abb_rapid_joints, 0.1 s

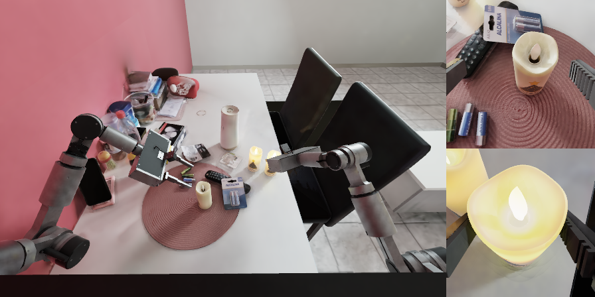R joints 133 -79 -108 -81 26 75 -2, 668 -205 90, 66 25 -71, 36 -93 0, 52. L joints -122 -88 113 -100 -54 99 43, 535 117 159, 3 -70 -71, -100 -3 -1, 76. Torso joints 653. Base. Camera 143 -2 674, 71 0 -71, 0 -100 -1
T_ROB_R: MoveAbsJ [133.3,-78.9,-108.3,-81.5,25.5,74.7,-2.3], vmax, fine, tool0;
T_ROB_R: g_MoveTo 51.9;
T_ROB_L: MoveAbsJ [-121.9,-88.2,112.7,-100.4,-54.2,98.9,43.1], vmax, fine, tool0;
T_ROB_L: g_MoveTo 75.8;
Set_torso [653.5];
Set_base [0.0,0.0,0.0];

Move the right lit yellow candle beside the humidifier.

T_ROB_R: MoveAbsJ [134.9,-78.9,-107.9,-81.1,26.2,76.1,-2.8], vmax, fine, tool0;
T_ROB_R: g_MoveTo 10.9;
T_ROB_L: g_MoveTo 75.7;
